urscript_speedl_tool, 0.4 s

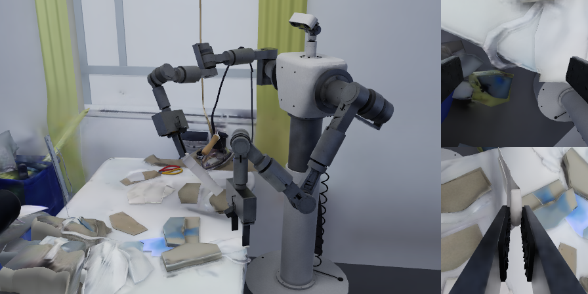R -147 622 1628, 36 86 -35, -44 -17 -88, 8. L 66 785 1296, 1 100 0, -31 1 95, 94. Camera 872, 0 34 94, 100 0 0

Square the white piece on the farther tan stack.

speedl(in_tool([-0.004, 0.000, 0.003, -0.15, 0.52, 0.42]), a=5) # right
rq_move(255) # right
speedl(in_tool([0.000, 0.000, 0.000, 0.00, 0.00, 0.00]), a=5) # left
rq_move(1) # left
